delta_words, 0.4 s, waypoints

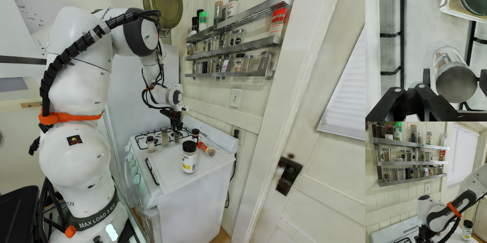R -45 386 781, -2 100 -3, -56 1 83, 57. Camera 500, 0 36 93, 100 -1 0

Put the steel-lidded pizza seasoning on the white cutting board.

R right 3 down 13 away 2 tipaway 1 tipright 1 open 1
